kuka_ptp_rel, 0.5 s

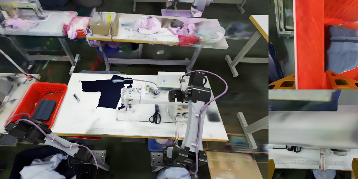R joints -12 78 99 -83 -7 -12, 278 -291 634, 47 2 -88, 3 -100 -1, 93. L joints 75 124 69 0 21 -24, 185 708 315, 48 44 -76, 86 -9 50, 24. Camera -135 -45 1306, 56 2 -83, 4 -100 0

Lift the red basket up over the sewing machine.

R: GRIP(70.4)
L: PTP_REL {A1 -0.29, A2 -7.14, A3 0.76, A4 -6.82, A5 -1.72, A6 0.51}
L: GRIP(0.0)
